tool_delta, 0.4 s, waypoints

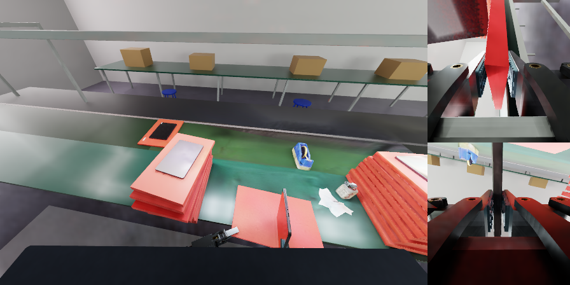R 259 609 136, 27 0 96, -95 19 27, 10. L 104 760 223, 94 0 35, 0 100 0, 21. Base. Camera 771, 0 65 76, 100 0 0

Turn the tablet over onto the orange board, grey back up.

R514499499500500466490 L501502500500500501479 B500500500
